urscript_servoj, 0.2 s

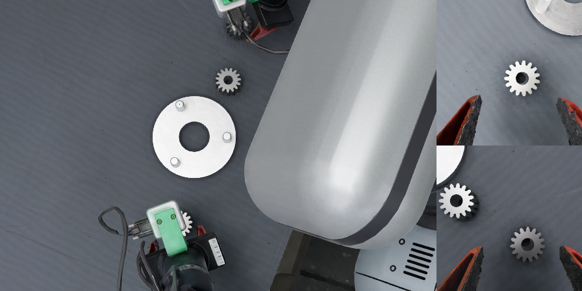R joints 6 115 -31 -56 -69 48, 283 -227 74, 32 28 -91, 66 -75 0, 60. L joints -3 133 -27 60 84 -54, 247 133 75, 28 -34 -90, -75 -66 1, 60. Camera 189 119 960, 6 -16 -99, -93 -36 0
servoj([0.1010, 1.9998, -0.5360, -0.9693, -1.1974, 0.8367]) # right
rq_move(87) # right
servoj([-0.0504, 2.3195, -0.4764, 1.0401, 1.4687, -0.9348]) # left
rq_move(88) # left

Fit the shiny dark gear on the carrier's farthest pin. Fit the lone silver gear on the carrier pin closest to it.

servoj([0.0956, 2.0079, -0.5472, -0.9759, -1.1826, 0.8229]) # right
rq_move(89) # right
servoj([-0.0333, 2.3258, -0.4866, 1.0633, 1.4589, -0.9222]) # left
rq_move(89) # left
